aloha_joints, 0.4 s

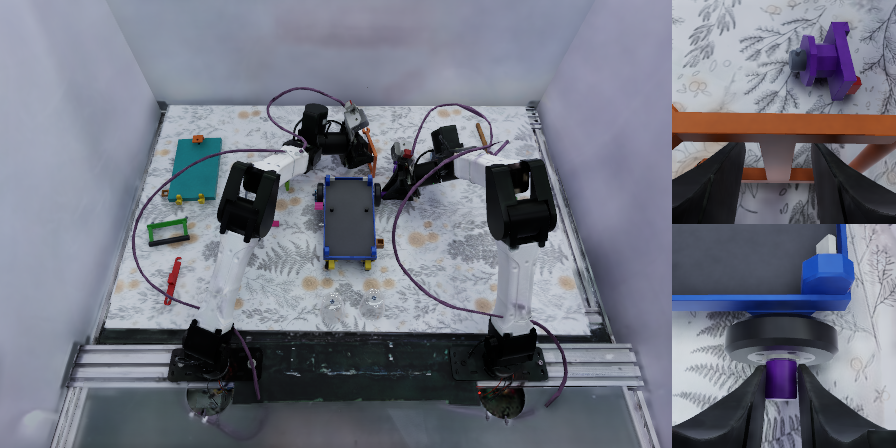R joints 10 125 83 -23 -66 -63, 420 -87 46, 0 93 -38, 100 -1 -1, 17. L joints -22 148 114 9 52 19, 547 -50 55, 23 -94 -26, -97 -24 1, 36. Camera -194 36 937, 50 1 -86, 0 -100 -1
[-0.389, 2.587, 1.996, 0.154, 0.903, 0.333, 0.40, 0.180, 2.179, 1.449, -0.407, -1.155, -1.094, 0.18]

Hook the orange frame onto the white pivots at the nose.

[-0.392, 2.588, 2.001, 0.158, 0.890, 0.327, 0.41, 0.182, 2.184, 1.461, -0.437, -1.130, -1.102, 0.00]
